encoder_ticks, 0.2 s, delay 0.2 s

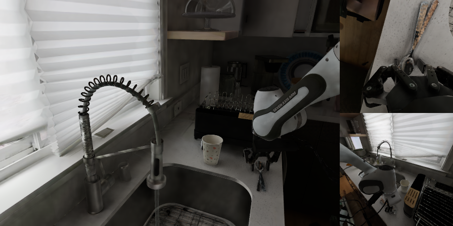R joints -54 -1 10 -143 -8 145 29, 331 -340 13, -5 -9 -99, 92 39 -8, 53. Camera 321 529 557, 41 -84 -36, -90 -44 0
1434,2039,2161,420,1961,3696,2376,53

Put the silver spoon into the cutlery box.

1434,2036,2162,420,1962,3694,2375,7
